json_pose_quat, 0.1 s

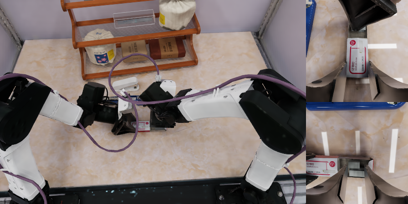R 269 -53 29, 56 8 -83, -4 -99 -12, 29. L 262 33 22, -1 -92 -40, -100 1 1, 38. Camera -128 -8 745, 56 -3 -83, -6 -100 0
{"right": {"position": [0.269, -0.053, 0.029], "rotation": [0.052, -0.955, 0.038, -0.290], "gripper": 0.029}, "left": {"position": [0.262, 0.033, 0.022], "rotation": [0.392, 0.592, -0.592, 0.381], "gripper": 0.038}}

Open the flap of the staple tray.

{"right": {"position": [0.269, -0.063, 0.033], "rotation": [0.050, -0.955, 0.033, -0.292]}, "left": {"rotation": [0.393, 0.592, -0.592, 0.381], "gripper": 0.036}}
